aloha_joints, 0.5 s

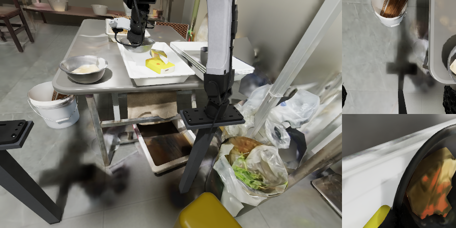R joints 32 109 79 -33 10 -50, 405 -90 102, 49 9 -87, 86 -20 46, 3. L joints 13 77 98 -85 6 10, 271 358 312, 45 0 -90, 2 -100 1, 94. Camera -334 -31 342, 71 -28 -64, -26 -96 13
[0.224, 1.344, 1.707, -1.477, 0.100, 0.169, 1.00, 0.563, 1.894, 1.387, -0.573, 0.176, -0.879, 0.03]

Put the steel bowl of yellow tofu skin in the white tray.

[0.224, 1.344, 1.707, -1.477, 0.100, 0.169, 1.00, 0.552, 1.910, 1.390, -0.510, 0.216, -0.824, 0.00]
